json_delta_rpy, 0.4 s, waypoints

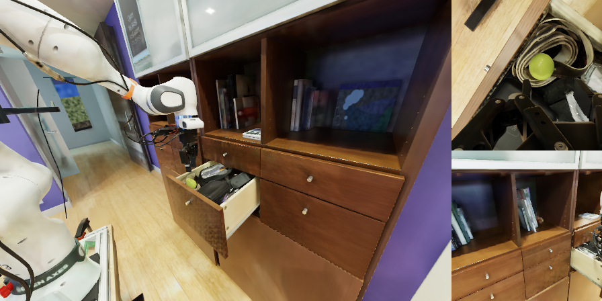R 448 28 -97, -11 -6 -99, 71 69 -12, 52. Camera 237 -523 188, 55 75 -36, 79 -61 -8

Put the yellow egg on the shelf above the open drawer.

{"arm": {"position": {"x": -11.0, "y": -8.2, "z": -56.6}, "rotation": {"roll": 12.2, "pitch": 3.0, "yaw": -2.8}, "grip": 0.53}}
